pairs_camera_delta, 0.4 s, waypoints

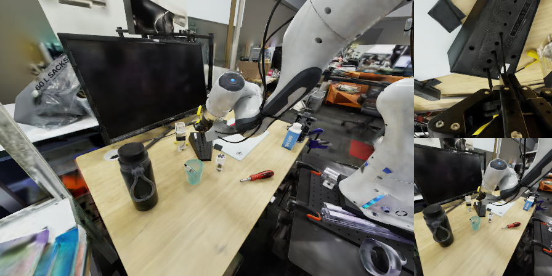R -15 -33 702, -25 37 89, -91 22 -34, 4. Camera 488, 5 -83 -55

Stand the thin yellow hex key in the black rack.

position x=+3 y=+1 z=-2 rotation rx=+0.4 ry=-0.1 rz=-0.2 grip=+36
